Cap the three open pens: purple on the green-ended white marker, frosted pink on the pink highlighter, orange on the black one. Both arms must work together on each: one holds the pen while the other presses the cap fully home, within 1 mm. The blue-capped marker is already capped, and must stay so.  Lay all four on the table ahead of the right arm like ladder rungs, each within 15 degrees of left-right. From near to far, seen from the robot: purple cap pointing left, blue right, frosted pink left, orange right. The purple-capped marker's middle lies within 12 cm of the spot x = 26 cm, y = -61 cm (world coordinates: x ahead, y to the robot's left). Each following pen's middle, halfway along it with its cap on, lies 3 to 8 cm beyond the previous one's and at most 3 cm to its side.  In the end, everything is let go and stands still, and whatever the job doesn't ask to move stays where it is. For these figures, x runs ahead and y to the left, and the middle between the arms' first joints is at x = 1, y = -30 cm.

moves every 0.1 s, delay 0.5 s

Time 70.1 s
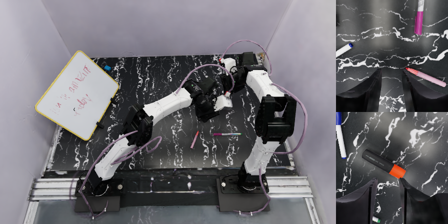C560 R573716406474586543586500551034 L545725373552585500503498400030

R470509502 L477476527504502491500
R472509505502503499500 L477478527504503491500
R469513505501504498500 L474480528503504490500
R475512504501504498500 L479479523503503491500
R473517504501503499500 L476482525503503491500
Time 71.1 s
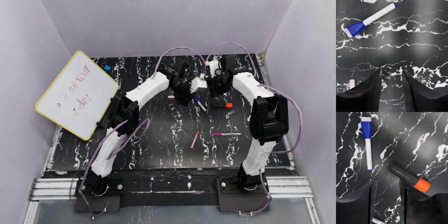C560 R555719404472586542584501554034 L524722394560580501505498400030

R491527505500503498500 L490500512501504494500
R492526505500503498500 L491503512500503495500
R493524504500503498500 L491505512500503496500
R492521504 L493504511500502496500
R492520503 L494502509500502496500
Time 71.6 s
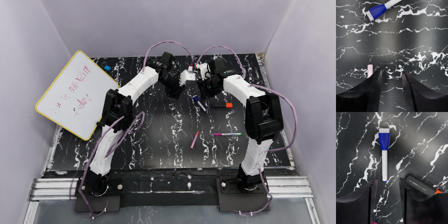C560 R546723404472586542584502554034 L514721403565576503504500400030

R493520503 L495499508500502496500
R494521502 L495498508501502496500
R494521502 L495500509500502497500
R496519502 L496500507500501497500
R496517502 L498499505500501497500
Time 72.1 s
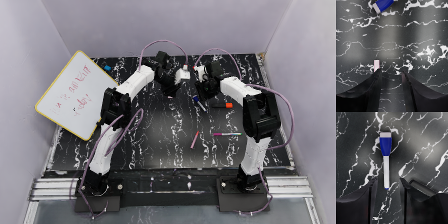C560 R544728404472586543585501552034 L510723407567574502503500400030

R497515502 L498499501
R498515501
R498515501
R498515501
R498514500
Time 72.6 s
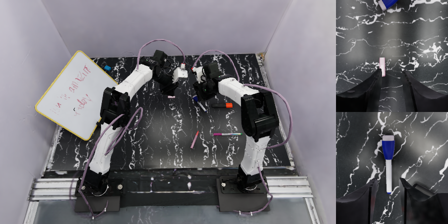C560 R543730405472586543585501552034 L509724410568573503502501400030

R499509500
R500502501
R501498503
R501497502
R500498501
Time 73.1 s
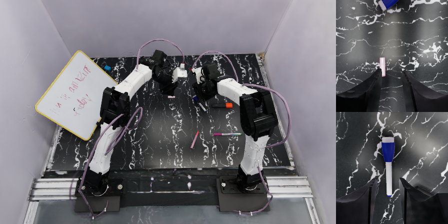C560 R542732405474587543586501552034 L509724410569572502502501400030

R500498501
R500498501
R500498501
R499498500
R499498500
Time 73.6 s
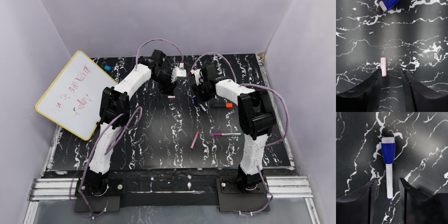C560 R542734405475587542586500551034 L508723410570571502501501400030

R499498500
R500505500500499500500
R500510499501498501500
R500512499
R500516498
R500516498
R499516499
R500516498
R500515498
R500515497
R500513497
R500512497
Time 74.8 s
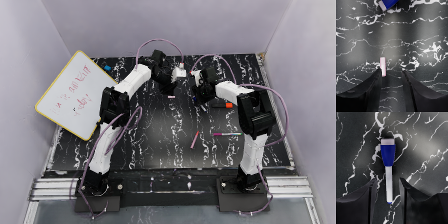C560 R542737405474586544586500551034 L508724410570571501501501400030

R500511497
R500509497
R500509496
R500508496
R501509495
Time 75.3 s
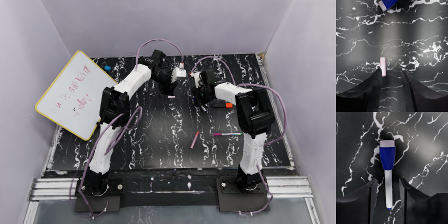C560 R542739405474586544586500551034 L508724410570571501501501400030

R500508496
R500505497
R500502499
R500502498
R500502498
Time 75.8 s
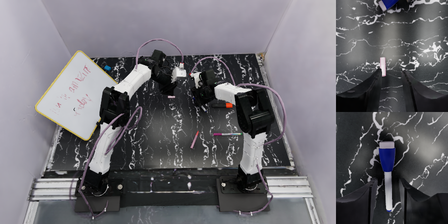C560 R542740405474586544586500551034 L508724410570571501501501400030

R500502498
R500502498
R500502498
R501502498
R500502498
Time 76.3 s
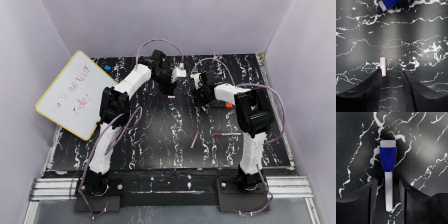C560 R542741405474586544585500552034 L508724410570571501501501400030

R500502498
R500502498
R501502498499500499466
R501502498499500499466
R501501498499500499478
R501501498498500499492
R501501498498500499492
R501501498498500499492
R501491498 L495508506
R501481499 L490516511500500499500
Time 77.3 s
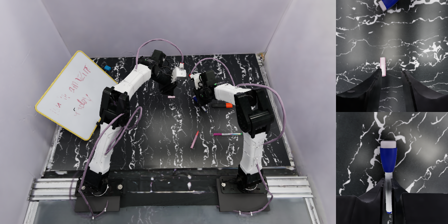C560 R542741405473586544585500552009 L508724410570571501501501400030

R505473496498508499492 L487526513
R509465494499515500492 L485535515500501498500
R512462493502523500492 L489531511
R516460493503528500492 L496521507499502497500
R517462494505531500492 L502509503500502497500
R518467493505533500492 L504502502501502496500
R518472492505533500492 L504501501501502496500
R518474491505534499492 L503501500500502497500
